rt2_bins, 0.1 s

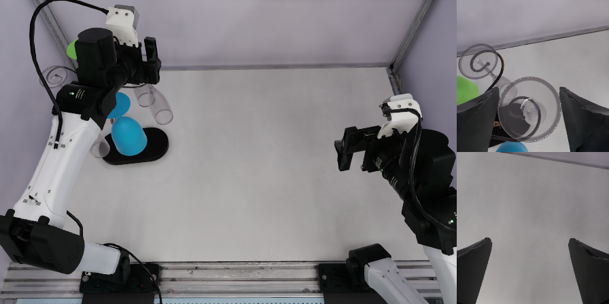R 214 -259 341, 93 19 -32, 20 -98 1, 90. L 415 217 377, 93 -20 -32, -21 -98 0, 69. Camera -184 2 958, 51 2 -86, 0 -100 -3

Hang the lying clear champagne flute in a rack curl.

0 128 128 128 128 128 128 1 128 131 126 128 129 130 92
